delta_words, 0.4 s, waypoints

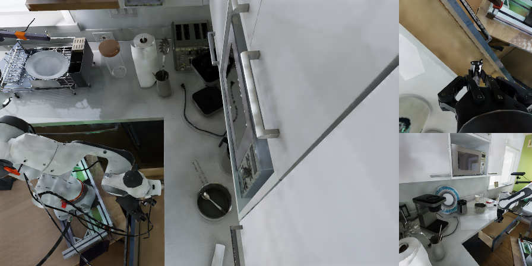R -241 1280 293, 0 100 1, -77 -1 64, 33. Camera 1315, 1 89 46, 100 -1 0

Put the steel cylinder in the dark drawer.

R left 4 down 52 near 1 cw 1 close 33
